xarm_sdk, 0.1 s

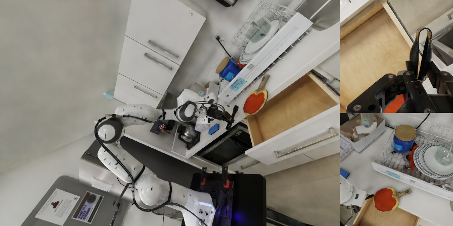R 465 -173 78, -3 1 -100, 33 94 0, 27. Camera -13 -764 542, 50 85 -15, 31 -34 -89
arm.set_servo_cartesian([464.7, -173.3, 78.4, -179.8, -1.7, 160.7])
arm.set_gripper_position(265)

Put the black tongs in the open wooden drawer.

arm.set_servo_cartesian([484.0, -269.2, 90.8, -180.2, 0.3, 158.1])
arm.set_gripper_position(0)
